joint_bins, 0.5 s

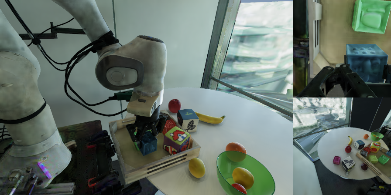R joints 5 -11 -24 -165 -10 154 76, 335 -101 94, -1 0 -100, 99 10 -1, 49. Camera 189 -450 480, 33 81 -48, 93 -36 2

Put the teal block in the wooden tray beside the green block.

132 147 128 127 145 148 121 25
